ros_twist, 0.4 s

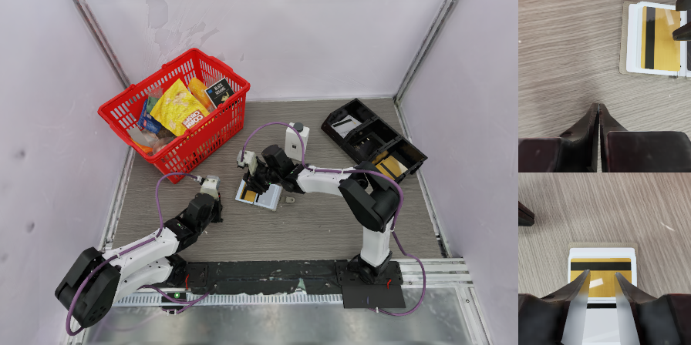R 301 71 63, 25 78 -57, 96 -30 1, 28. L 228 176 38, 78 -24 -58, -21 -97 12, 0. Camera -171 10 952, 50 2 -86, -1 -100 -3

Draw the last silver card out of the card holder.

right_twist: {linear: {x: -0.040, y: -0.121, z: -0.007}, angular: {x: 0.00, y: 0.01, z: 0.01}}
right_gripper: {position: 0.028}
left_twist: {linear: {x: 0.002, y: -0.001, z: 0.001}, angular: {x: 0.01, y: 0.01, z: -0.01}}
left_gripper: {position: 0.000}
